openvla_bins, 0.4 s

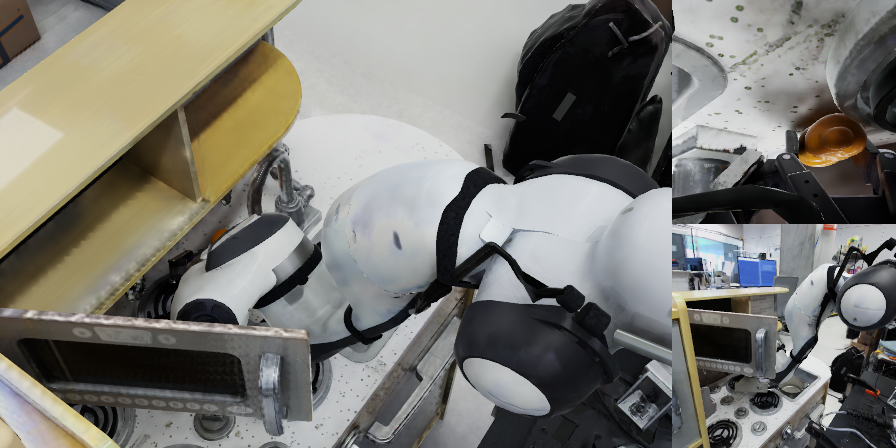R -163 40 1212, -8 -20 98, -100 7 -6, 40. Camera 997, 0 -61 -79

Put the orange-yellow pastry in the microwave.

130 129 110 127 127 127 0
